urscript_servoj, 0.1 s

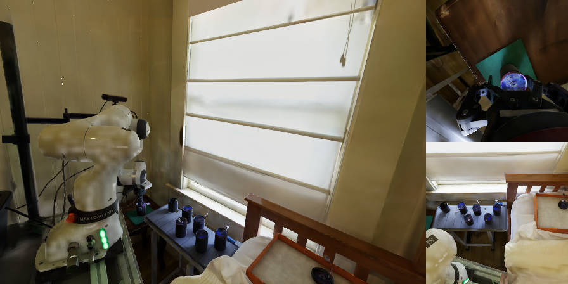R joints 65 78 -1 -85 0 161 82, 255 549 -209, 0 -2 -100, 26 97 -2, 85. Camera -13 -613 556, 59 78 -22, 81 -58 7
servoj([1.1428, 1.3528, -0.0227, -1.4840, -0.0059, 2.8015, 1.4305])
rq_move(8)

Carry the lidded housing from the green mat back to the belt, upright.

servoj([1.1390, 1.3812, -0.0214, -1.4379, -0.0049, 2.8000, 1.4293])
